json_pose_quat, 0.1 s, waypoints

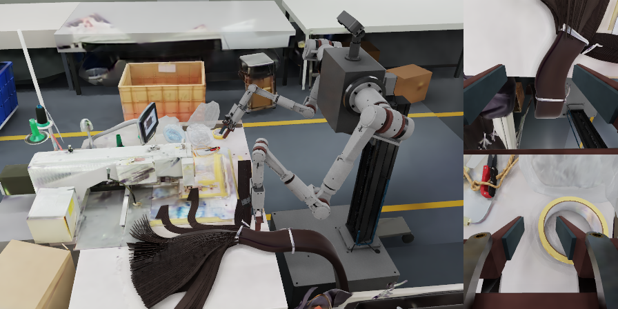R 544 -503 20, 55 17 -81, 29 -96 0, 43. L 518 399 167, 0 -2 -100, 1 -100 2, 78. Base. Camera 761 1534 1277, -11 -82 -56, -99 13 0
{"right": {"position": [0.544, -0.503, 0.020], "rotation": [0.046, -0.942, -0.141, -0.301], "gripper": 0.043}, "left": {"position": [0.518, 0.399, 0.167], "rotation": [0.010, 1.000, 0.003, -0.002], "gripper": 0.078}, "base": [0.000, 0.000, 0.000]}

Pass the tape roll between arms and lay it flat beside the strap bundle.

{"right": {"position": [0.544, -0.503, 0.012], "rotation": [0.044, -0.942, -0.142, -0.300], "gripper": 0.000}, "left": {"rotation": [0.010, 1.000, 0.003, -0.003]}}
